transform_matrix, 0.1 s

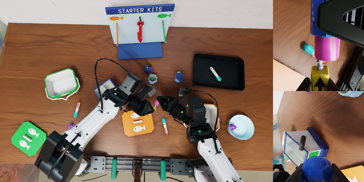R 294 -94 141, 55 66 -51, -21 -48 -85, 24. L 248 -53 128, -16 -72 -67, -47 -54 70, 15. Camera 145 6 874, 25 1 -97, 3 -100 0
right matrix: 0.810 -0.205 0.549 0.294 -0.572 -0.482 0.664 -0.094 0.128 -0.852 -0.508 0.141; gripper: 0.024
left matrix: 0.866 -0.474 -0.162 0.248 -0.430 -0.538 -0.725 -0.053 0.256 0.697 -0.670 0.128; gripper: 0.015

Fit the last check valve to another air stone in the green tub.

right matrix: 0.812 -0.203 0.548 0.295 -0.570 -0.479 0.668 -0.095 0.127 -0.854 -0.504 0.141; gripper: 0.000
left matrix: 0.861 -0.487 -0.148 0.262 -0.426 -0.529 -0.734 -0.061 0.279 0.695 -0.663 0.138; gripper: 0.000
